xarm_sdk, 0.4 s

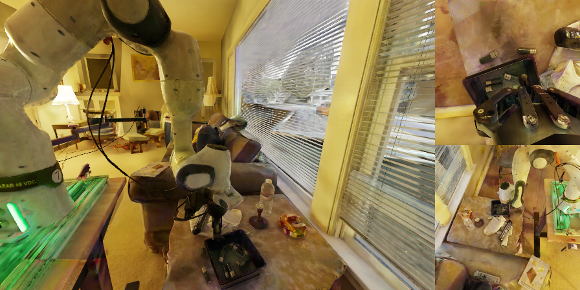R 490 -8 90, 2 -1 -100, 23 97 0, 10. Camera 357 -489 587, 24 93 -28, 97 -25 2
arm.set_servo_cartesian([490.0, -8.2, 90.5, -179.9, 1.1, 166.7])
arm.set_gripper_position(95)

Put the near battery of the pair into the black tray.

arm.set_servo_cartesian([530.9, -27.9, 61.4, -180.1, -0.2, 164.4])
arm.set_gripper_position(1)
